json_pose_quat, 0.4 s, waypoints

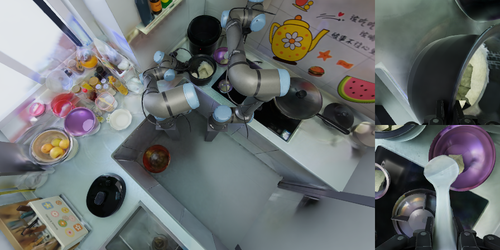R 493 -334 298, -2 -1 -100, 98 -20 -2, 26. L 382 37 141, 24 -60 -77, 29 -71 64, 14. Camera -352 -19 1207, 26 4 -97, 4 -100 -3
{"right": {"position": [0.493, -0.334, 0.298], "rotation": [0.005, -0.773, -0.634, 0.011], "gripper": 0.026}, "left": {"position": [0.382, 0.037, 0.141], "rotation": [0.336, 0.922, 0.181, 0.065], "gripper": 0.014}}

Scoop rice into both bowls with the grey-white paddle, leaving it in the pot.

{"right": {"position": [0.451, -0.250, 0.316], "rotation": [0.020, -0.635, -0.772, -0.002], "gripper": 0.000}, "left": {"position": [0.381, 0.038, 0.140], "rotation": [0.337, 0.921, 0.184, 0.065], "gripper": 0.000}}
